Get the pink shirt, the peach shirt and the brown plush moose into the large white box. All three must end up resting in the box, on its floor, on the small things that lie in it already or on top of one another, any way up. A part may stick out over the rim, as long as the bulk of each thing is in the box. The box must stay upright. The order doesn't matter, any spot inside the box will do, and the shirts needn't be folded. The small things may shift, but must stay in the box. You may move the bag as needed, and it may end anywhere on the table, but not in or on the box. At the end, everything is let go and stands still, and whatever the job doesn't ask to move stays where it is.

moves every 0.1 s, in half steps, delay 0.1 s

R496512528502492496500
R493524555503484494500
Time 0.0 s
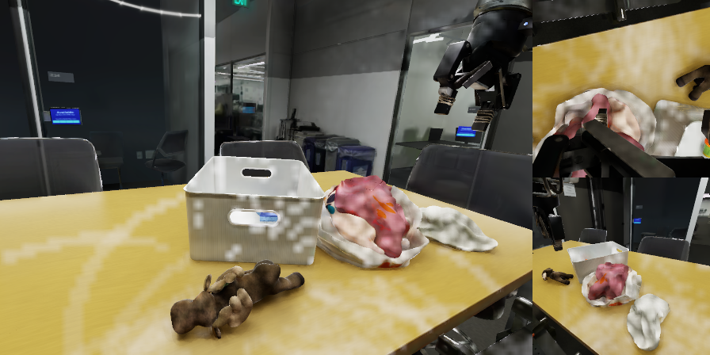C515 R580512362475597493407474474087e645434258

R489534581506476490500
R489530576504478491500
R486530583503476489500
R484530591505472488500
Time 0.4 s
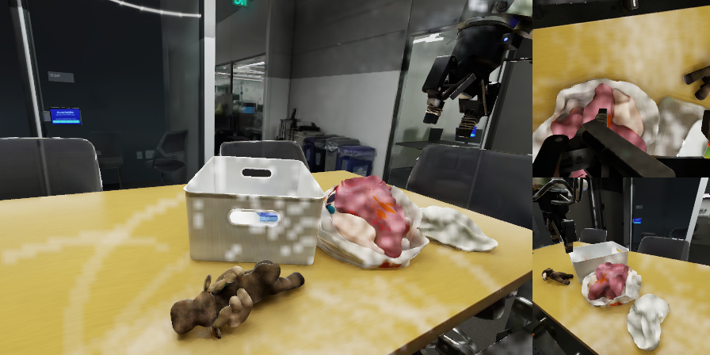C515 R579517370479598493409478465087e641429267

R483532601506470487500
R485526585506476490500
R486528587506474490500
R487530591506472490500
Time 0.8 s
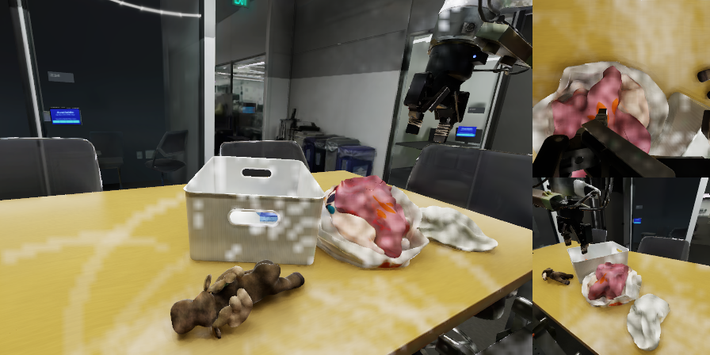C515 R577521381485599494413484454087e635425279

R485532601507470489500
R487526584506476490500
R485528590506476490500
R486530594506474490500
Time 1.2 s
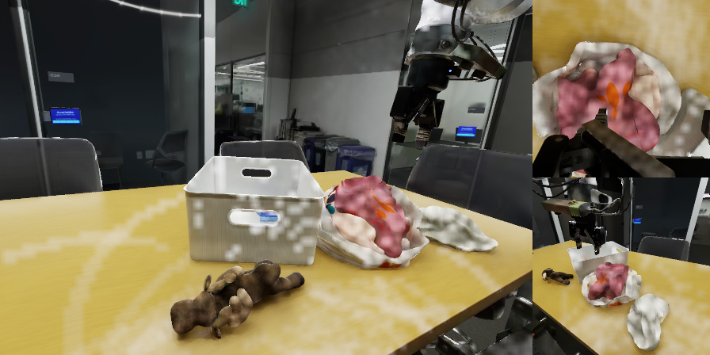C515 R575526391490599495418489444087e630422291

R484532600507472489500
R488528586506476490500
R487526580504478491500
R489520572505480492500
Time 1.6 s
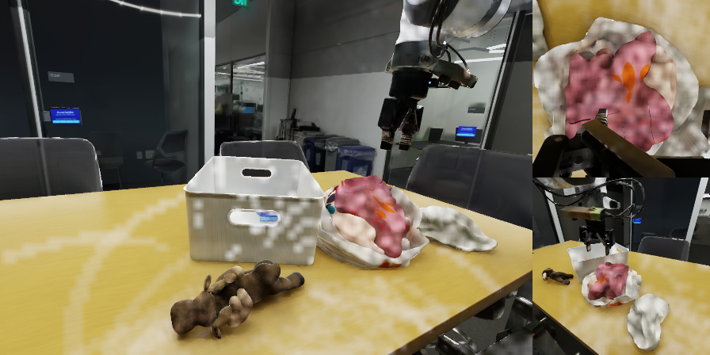C515 R574531402494600496424493435087e625422301

R490516566505482492500
R492512561506484494500
R494510552506486494500
R494508545506488494500
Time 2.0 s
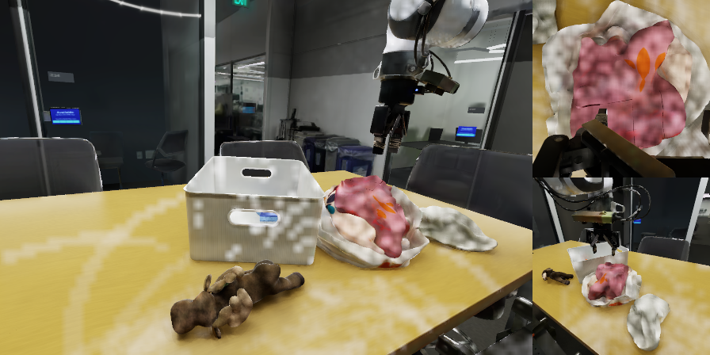C515 R573533408497600497428496430087e622423308

R496506540504488495500
R496504537504490495500
R496504537505490497500
R497504539505490497500
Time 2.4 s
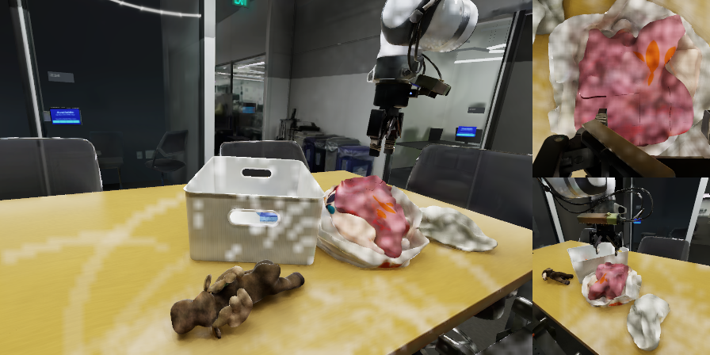C515 R572535411499600498431497428087e620423311

R499504533505492497500
R499500526503494498500
R499498522503494498500
R499496519503494498500
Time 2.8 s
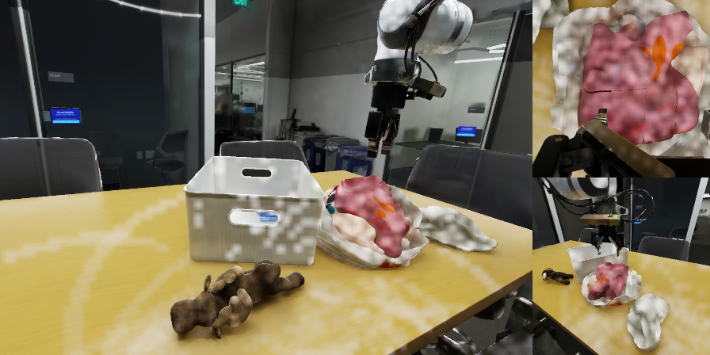C515 R572536413499600498433498426087e619424313

R499496519503496498500
R500496516
R499498514
R499500510
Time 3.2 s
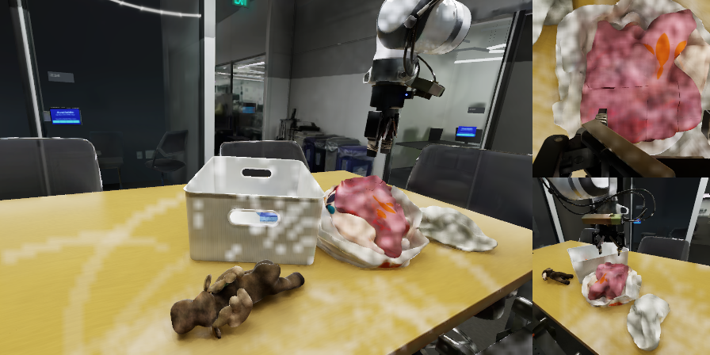C515 R572535415500600499434499425087e619424314

R499500505
hold
hold
hold
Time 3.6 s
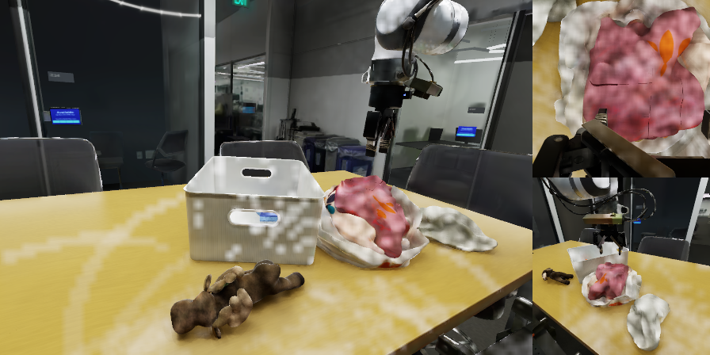C515 R572535416500600500434500425087e618424315

hold
R496526509500500500464
R488554519500500500464
R485576525500502500469
R484590524499502498479
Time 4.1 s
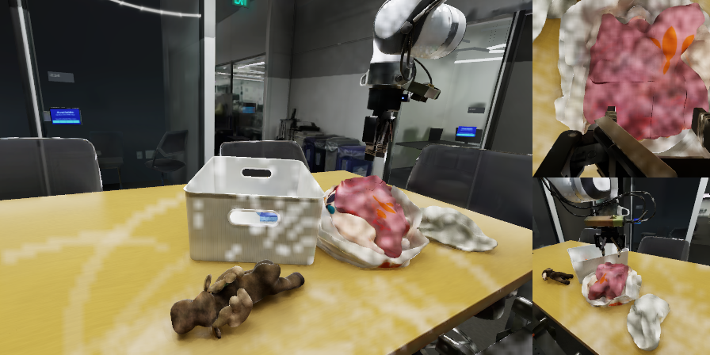C515 R571540418500600501434500425063e617425318

R486590520497502499489
R487578517
R489552513
R492538510
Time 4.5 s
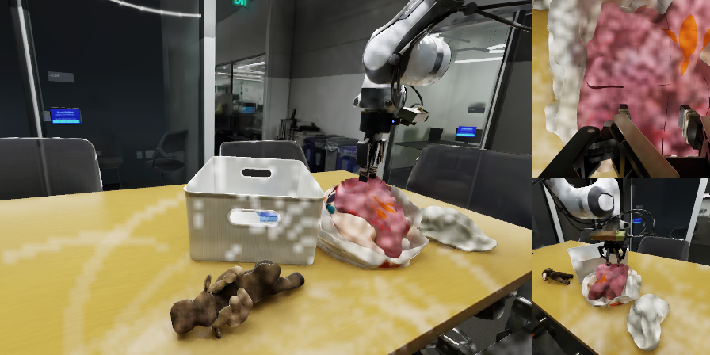C515 R570553420501600500434500424052e613428325

R494530506
R495528503
R496524500
R496524498
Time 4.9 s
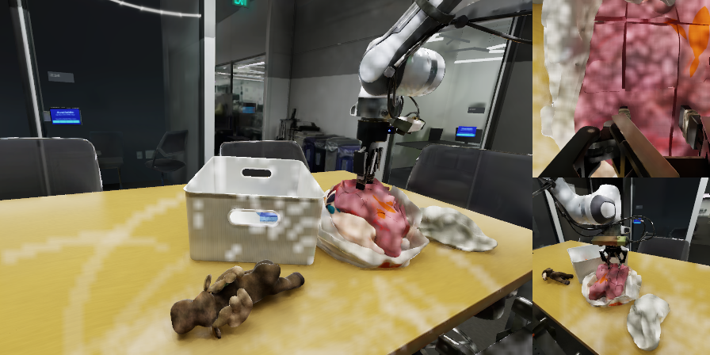C515 R569556421501600500435501424052e611429328

R496526498
R498530497
R498532497
R497536495
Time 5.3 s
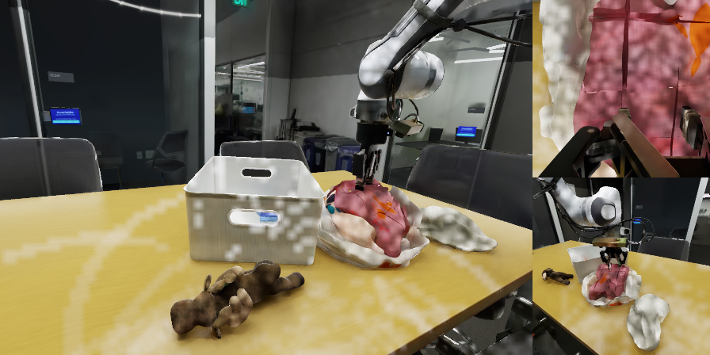C515 R569557422501600500435501424052e611430328

R497534495
R499532494
R499528494
R499526494
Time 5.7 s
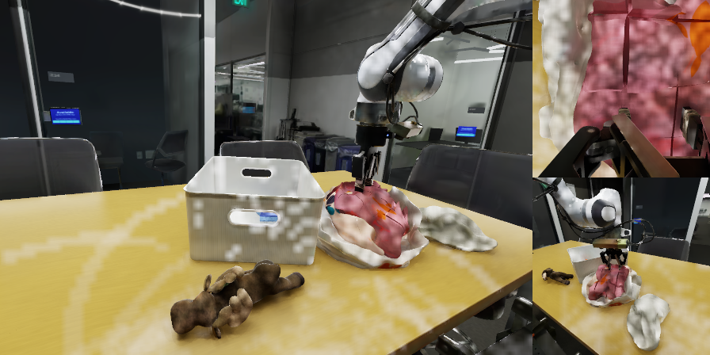C515 R569559422501600500435501424052e610430329

R499526494
R499526494
R499524494
R499524494
R499524494
R499524494
R499524494
R499524494
R499524494
R499524494
R498520492
R498520492
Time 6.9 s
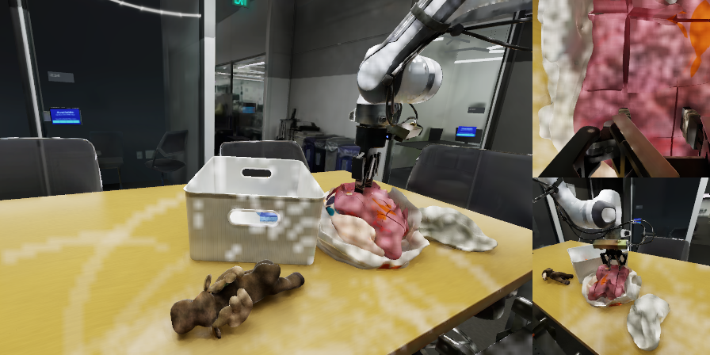C515 R569559422501600500435501424052e610430330

R498518492
R498518492
R498518492
R498518492
R498518492
R498518492
R498518492
R498518492
R498518492
R498518492
R498518492
R498518492
R498518492498504501460
R498518492498504501460
R498518492498504501460
R498518492498502501460
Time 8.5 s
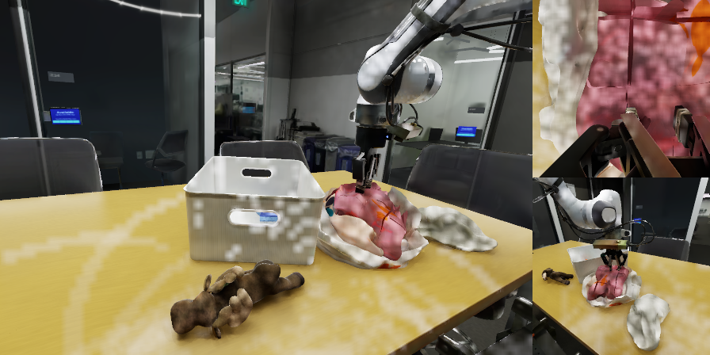C515 R569559422501600500435501424039e610430330

R498518492498504501463
R498518492498504501463
R498518492498504501463
R498518492
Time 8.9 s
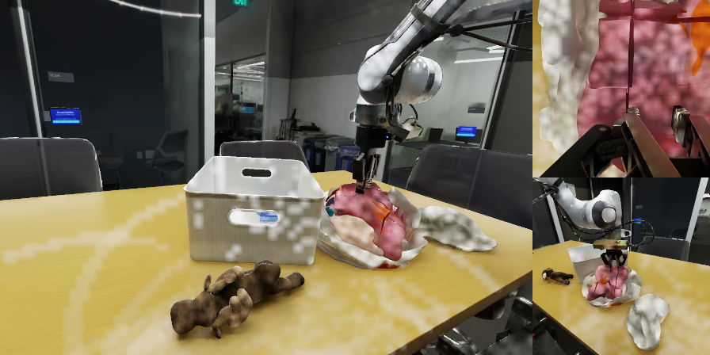C515 R569560422501600500435501424037e610430330

R498518492
R498518492
R498518492
R498518492
R498518492
R498518492
R498518492
R498518492
R498518492
R498518492
R498518492
R498518492
R498518492
R498518492
R498518492
R498518492
R498486492
R498454492
R498412492
R500372488
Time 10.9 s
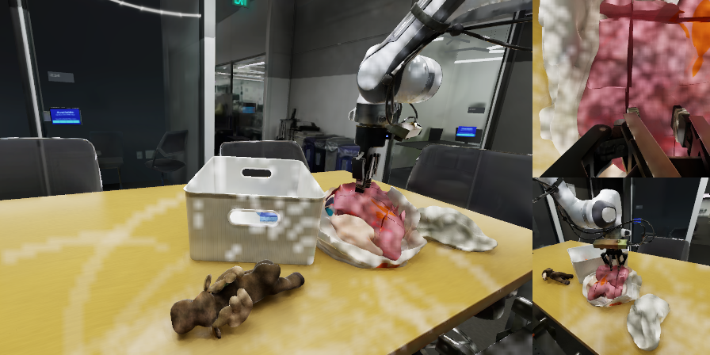C515 R569557423501600501435501424037e611430328

R501342486
R502326483
R505324481
R504330479
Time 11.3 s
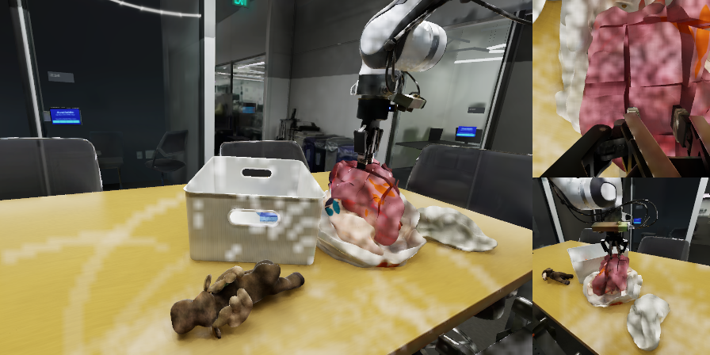C515 R568536424500600501434501425037e614427322

R504334479
R505338481
R505382481
R503426482
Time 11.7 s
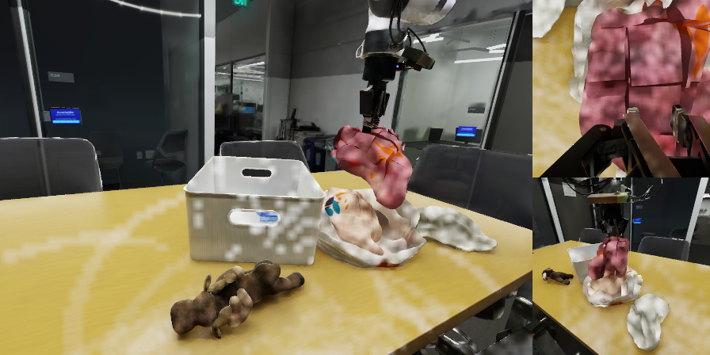C515 R568515423500600501434501425037e618424316

R505466481
R503484482
R503488482
R504488484
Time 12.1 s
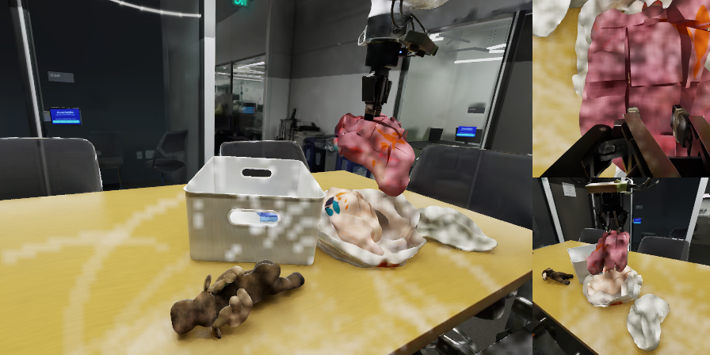C515 R568512423500600501434500425036e618424314

R504486486
R501486490
R500488493
R500492496
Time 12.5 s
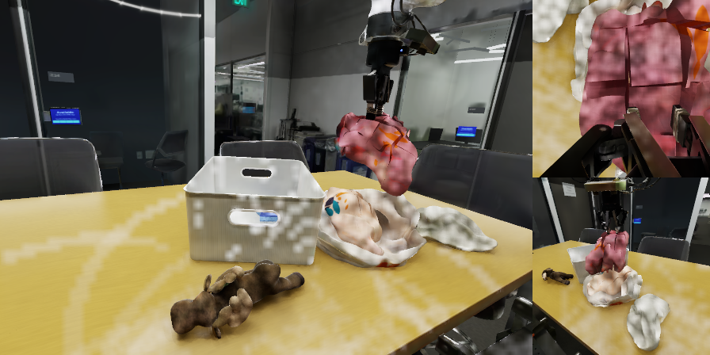C515 R569511422500600499433500425036e618424314

R501496497
hold
hold
R503504501
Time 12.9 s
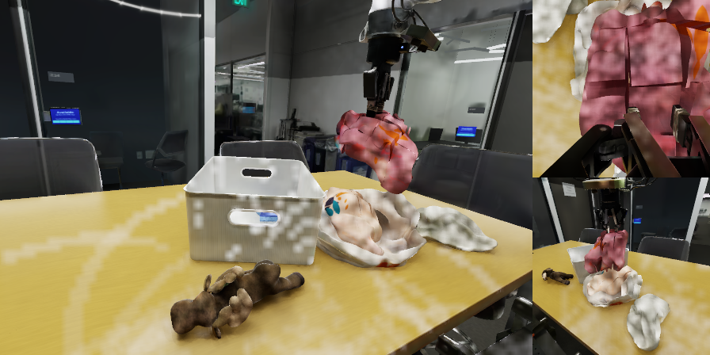C515 R568510421500600499433500426036e619424313

R503504501
R503504501
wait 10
R488462500501496502490
R480424498501492502490
R455412494501484502490
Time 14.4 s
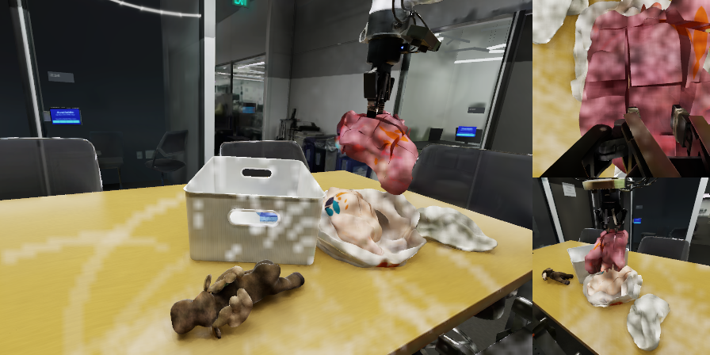C515 R568509421500600500433500425036e619424313

R436412489500478500490
R420428487498472501490
R438456490497478499471
R431478494496476498481
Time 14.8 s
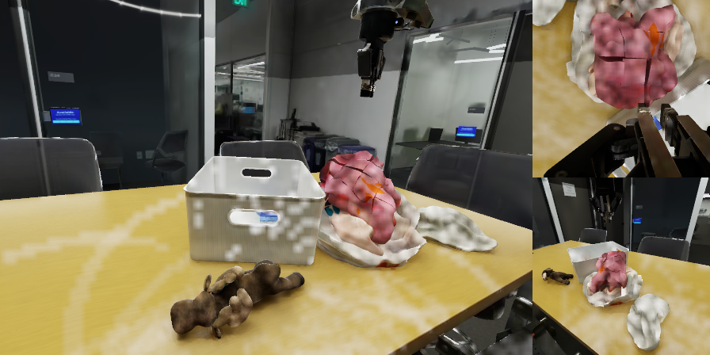C515 R559496419499600502441501419009e617424312

R424496496495474499491
R407502496495470499500
R422504497495476499500
R419502497496476498500
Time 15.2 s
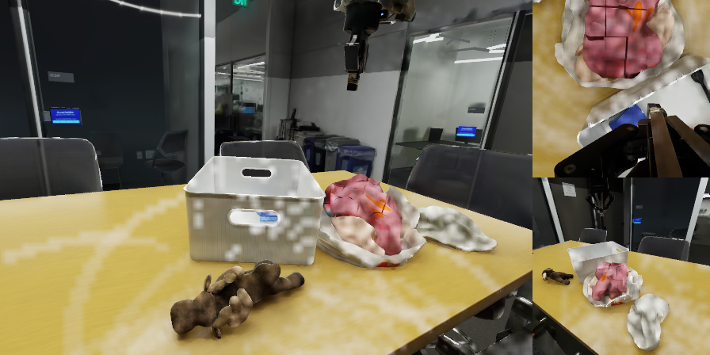C515 R548496417499600502450501413000e615425315

R416498496496474498500
R405496493496470498500
R424498496496476498500
R420500498496476498500
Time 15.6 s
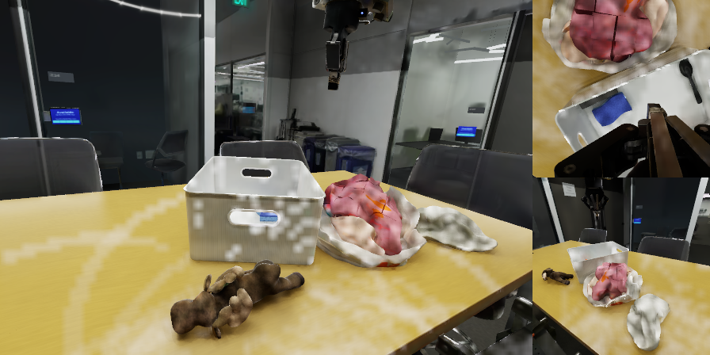C515 R536495415499600501460501408000e610426318

R417500498496474498500
R405500496496470498500
R422500497498476497500
R417500498498476497500
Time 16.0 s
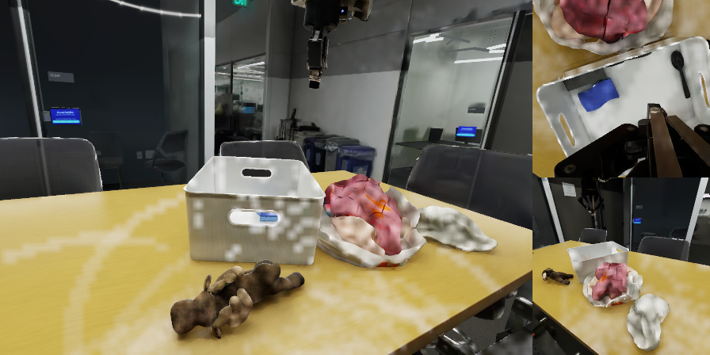C515 R527495414499600501469501405000e606428322

R415500497498474497500
R405500496496470498500
R422500497496476498500
R420518498496476498500
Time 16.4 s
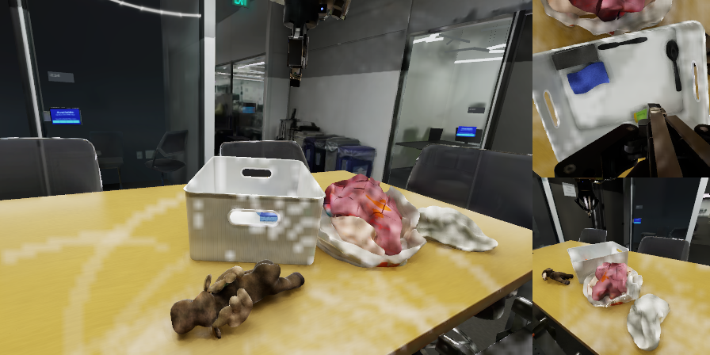C515 R514495411499600501481500402000e600432326

R420532498499472498500
R413544498499470498500
R427566499499472498500
R443582501499478498500
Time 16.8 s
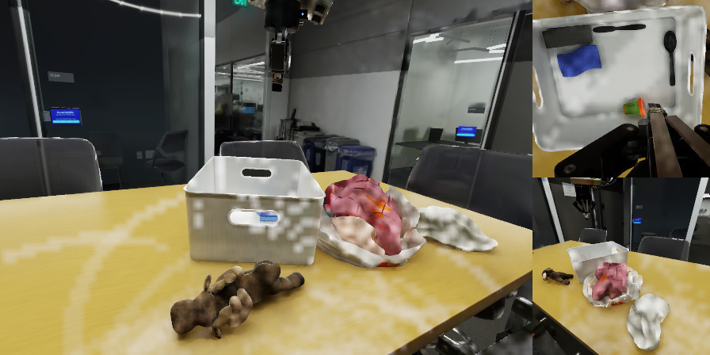C515 R504501410500600500493500400000e595436330

R457594506500482500500
R472572507500486500500
R482576506503490501500
R488580503503492501500
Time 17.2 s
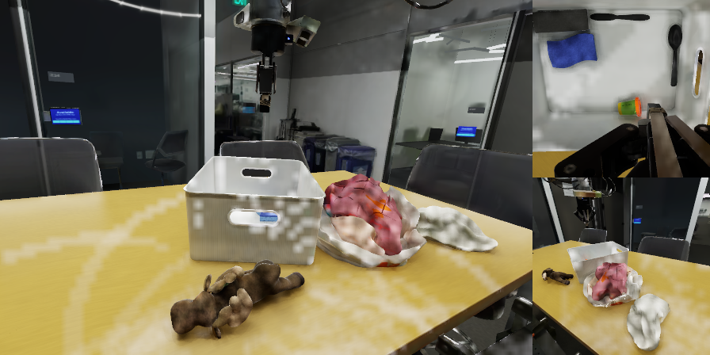C515 R500513411500600499498499400000e592439333

R492592498503494501500
R494574497
R496580498
R496584500
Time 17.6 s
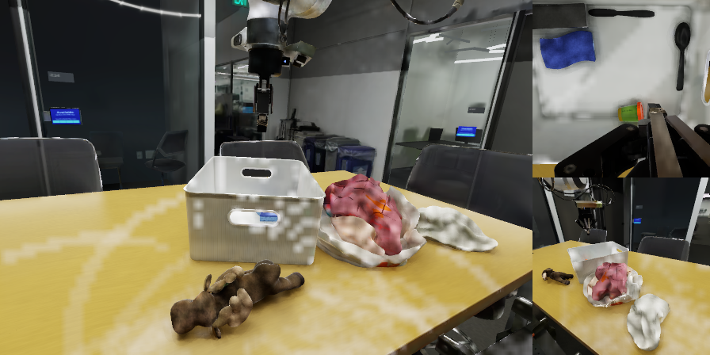C515 R499524410500600499499499400000e591440334

R497594502
R498578501
R499582503
R500584504
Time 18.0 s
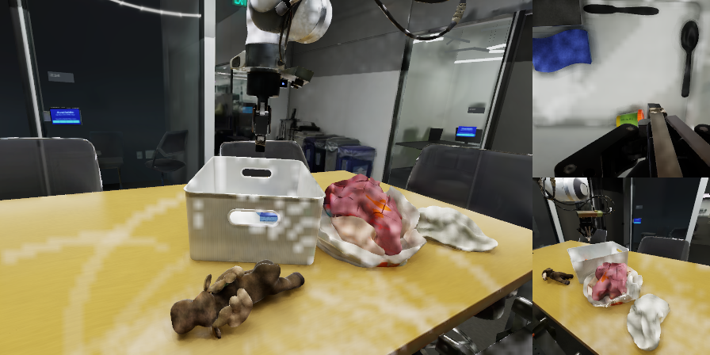C515 R499534410500600499500499400000e590441335

R500592504
R500576504
R499574505
R500566507
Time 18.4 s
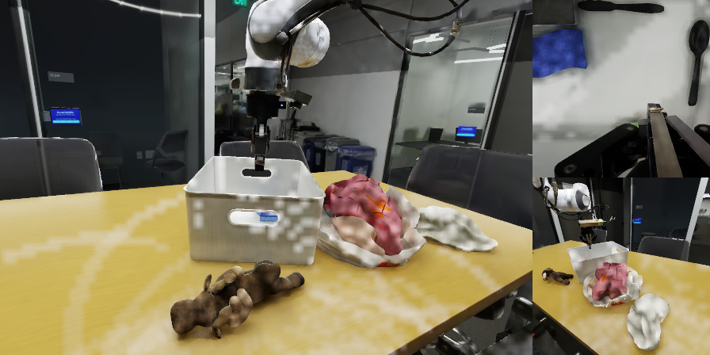C515 R499547410500600499501499400000e588444338

R500560507
R500556507
R499542505
R499536505
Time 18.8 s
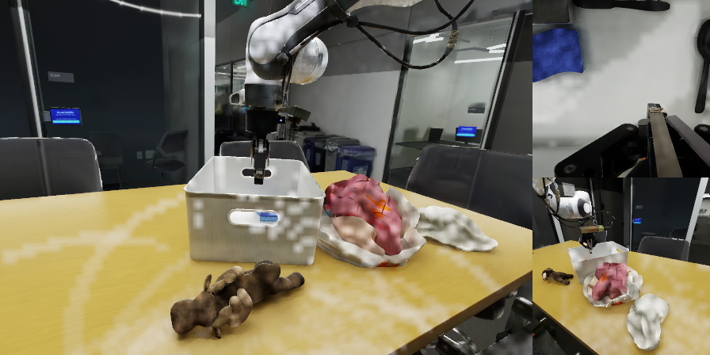C515 R499555410500600499501499400000e587446339

R499532505
R500530507
R500530507
R500530507
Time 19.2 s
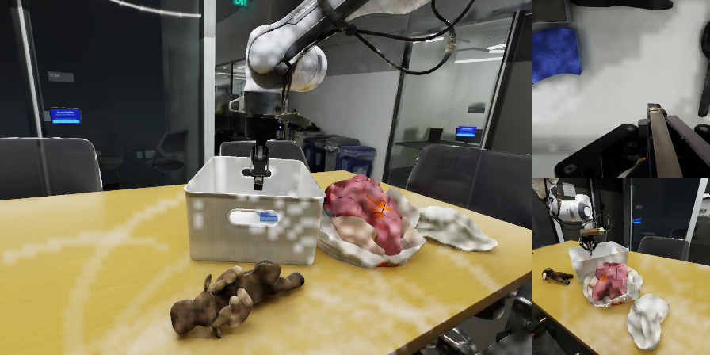C515 R499557410500600499501499400000e586447340

R499530505
R499528505
R500522504
R500516504
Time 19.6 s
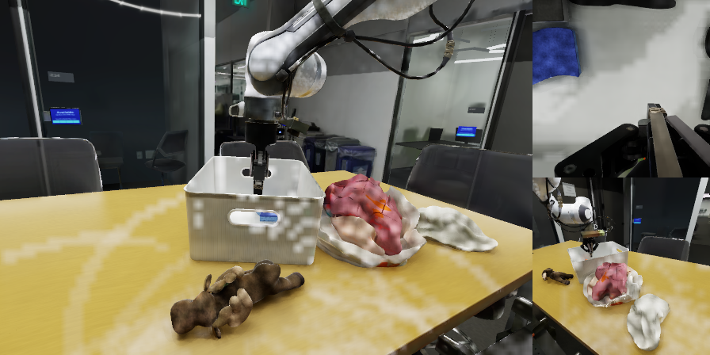C515 R499560410500600498501498400000e586448341

R501512506
R500510507
R500510507
R500510504
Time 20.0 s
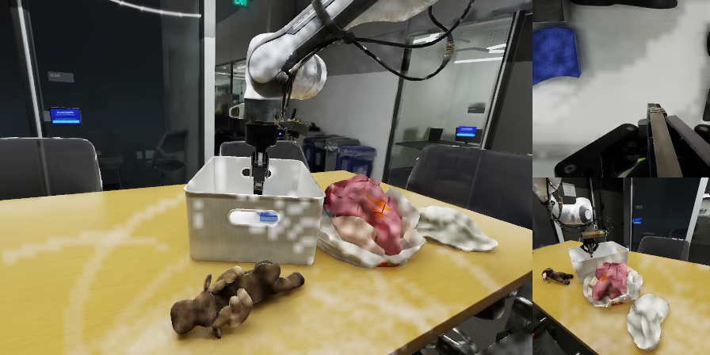C515 R499561410500600499501499400000e585448341

R498508501
R497504499
hold
hold
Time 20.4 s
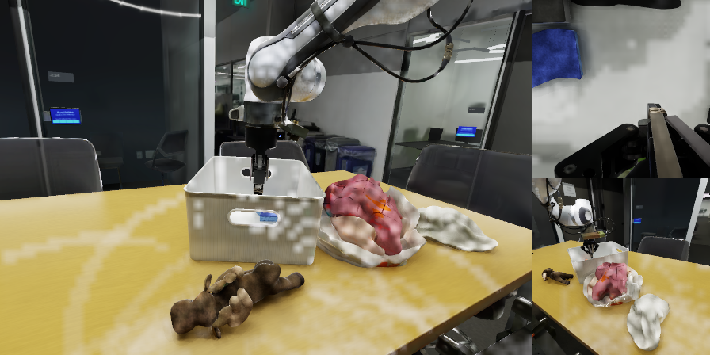C515 R499562410500600500501500400000e585448341

hold
hold
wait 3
R500458500500500500540
R500420500500500500540
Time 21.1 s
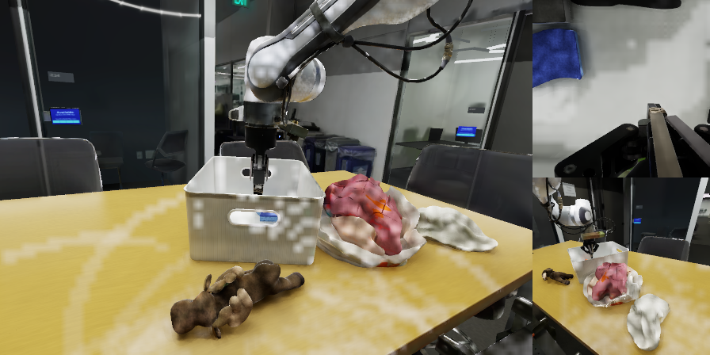C515 R499562411500600500501500400003e585448340

R506376499500510500540
R514348492497518499540
R543346491496532498540
R570358489495542499540
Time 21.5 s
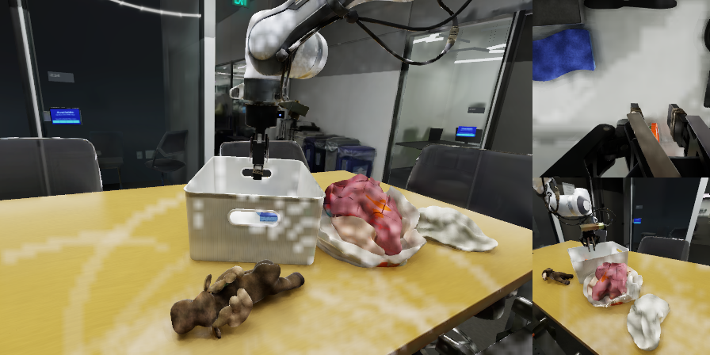C515 R499547413500600503495503400037e588444337

R593404489493544500540
R606446487491542501537
R613478482489538502527
R585494475489528502518
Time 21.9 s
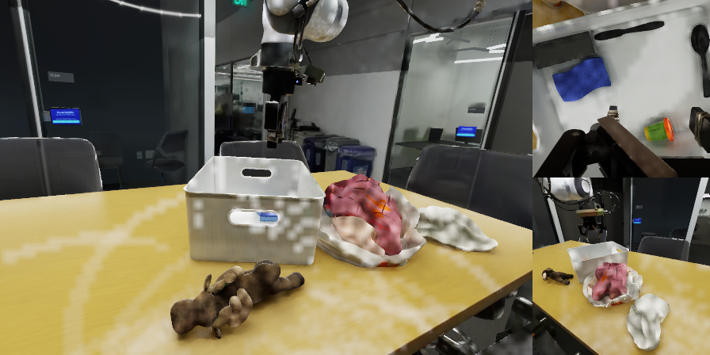C515 R510531415501600504475504403074e594437332

R583500475492526502508
R584500476493528504500
R593500480494532506500
R572498481494524506500
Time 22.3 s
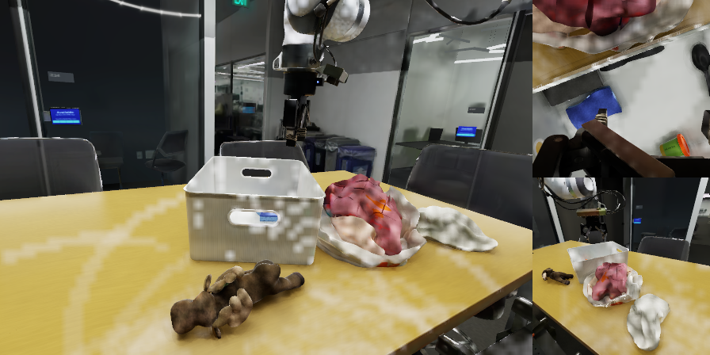C515 R523531416503600502461503408087e600433328

R577498480496526505500
R579498481497528506500
R584500481497530506500
R570498482497526506500
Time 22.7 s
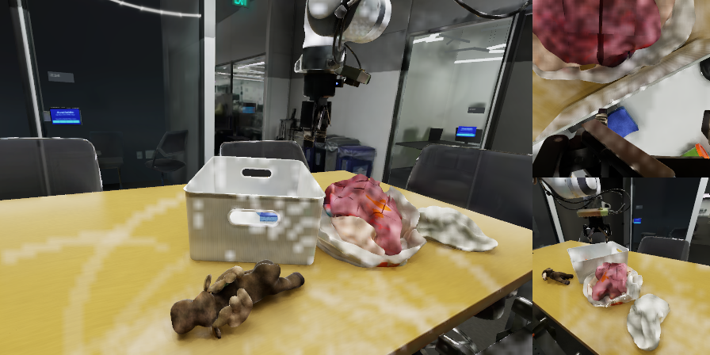C515 R534531417503600502449503414087e604430325

R563498481497518506500
R552498481497512506500
R544498481495508508500
R540500481495508508500
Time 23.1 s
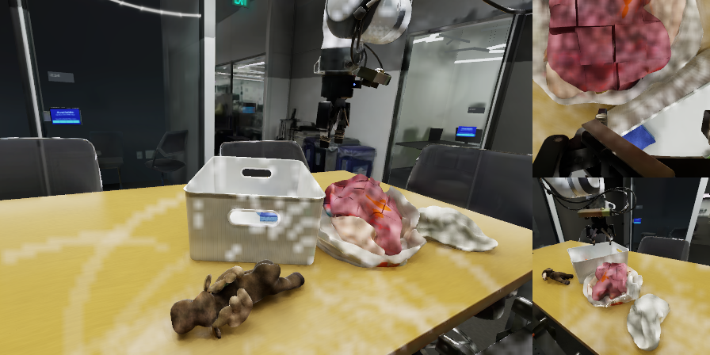C515 R545531417503600502441503419087e609428322

R534498482497506506500
R528498484497504506500
R523498484496502505500
R521498485496502505500
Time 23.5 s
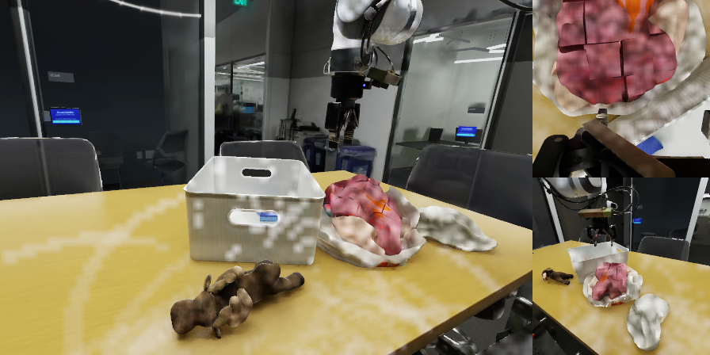C515 R550531417503600501439503421087e611427320

R520500486496502505500
R521500485497500506500
R515500486497500506500
R510498485497498506500
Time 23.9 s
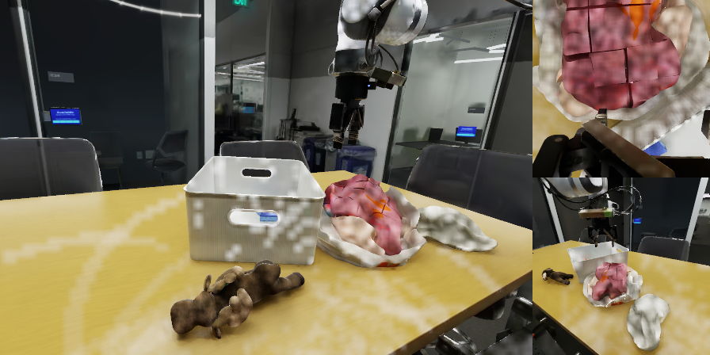C515 R552532417503600501438503422087e612427320

R505498485497498506500
R501498486497498506500
R501498486497498506500
R501498486496498505500
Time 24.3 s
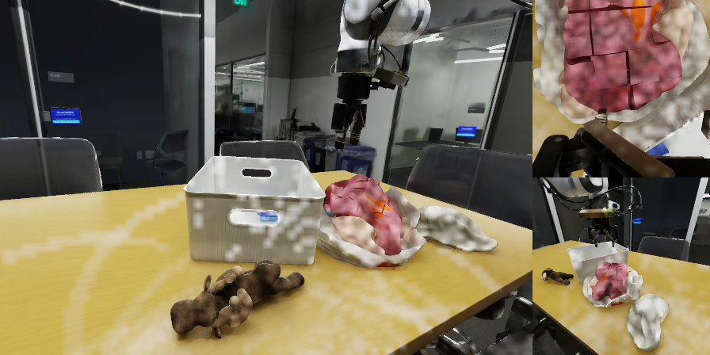C515 R553531417502600501437503422087e612426319

R502498487496498505500
R501498490
R499498494
R498500497
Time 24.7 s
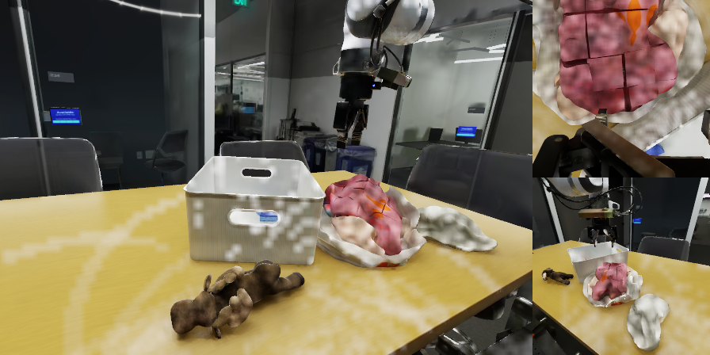C515 R554531415500600500438500422087e613426318

R496500498
hold
hold
hold
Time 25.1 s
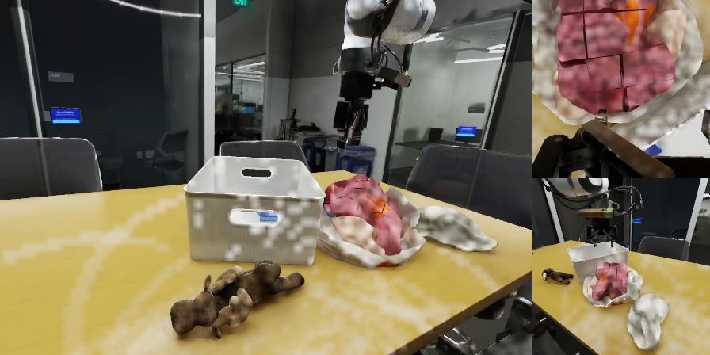C515 R553531415500600500438500421087e613426318

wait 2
R519516509500496500500
R537526515500492500500
R547534521500490500500
R537530520502492499500
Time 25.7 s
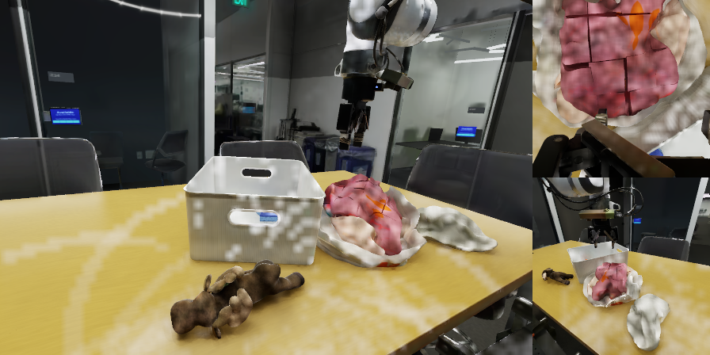C515 R557533416500600499440499420087e614426318

R530528519502494499500
R525526518503494501500
R523524519503494501500
R523522519
